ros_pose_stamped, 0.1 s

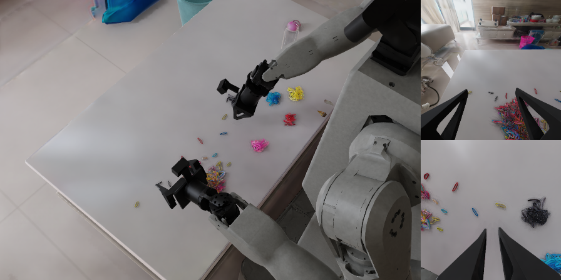R 473 -104 61, 26 23 -94, 38 -92 -12, 22. L 446 237 158, 93 -2 -36, -2 -100 2, 89. Camera 21 564 1209, 34 -40 -85, -76 -65 0
right_pose: {position: {x: 0.4732, y: -0.1038, z: 0.0607}, orientation: {x: -0.968, y: -0.180, z: -0.153, w: 0.090}}
right_gripper: {position: 0.0215}
left_pose: {position: {x: 0.4463, y: 0.2373, z: 0.1584}, orientation: {x: 0.824, y: -0.002, z: 0.567, w: 0.013}}
left_gripper: {position: 0.0895}

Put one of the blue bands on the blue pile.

right_pose: {position: {x: 0.4750, y: -0.0886, z: 0.0630}, orientation: {x: -0.952, y: -0.252, z: -0.144, w: 0.095}}
right_gripper: {position: 0.0240}
left_pose: {position: {x: 0.4468, y: 0.2352, z: 0.1591}, orientation: {x: 0.824, y: -0.002, z: 0.567, w: 0.013}}
left_gripper: {position: 0.0893}
